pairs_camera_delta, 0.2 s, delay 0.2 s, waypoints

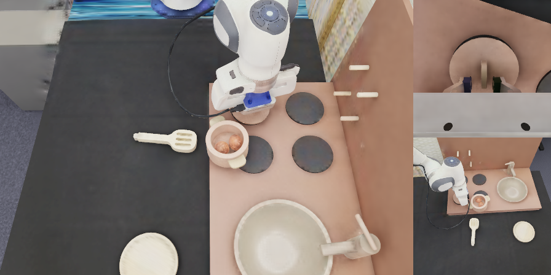R 113 -84 795, 2 46 89, 96 -24 11, 29. Camera 749, -1 -45 -89

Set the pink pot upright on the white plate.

position x=-61 y=+14 z=-84 rotation rx=-12.7 ry=+12.3 rz=+22.9 grip=+5
